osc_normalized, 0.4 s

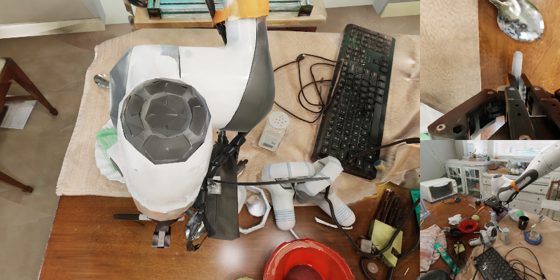R 713 -143 40, 2 -15 -99, 100 -4 3, 9. Camera 816 -60 556, -46 0 -89, 1 100 0

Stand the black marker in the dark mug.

[-0.323, 0.089, 0.340, 0.459, -0.022, -0.006, 0.99]
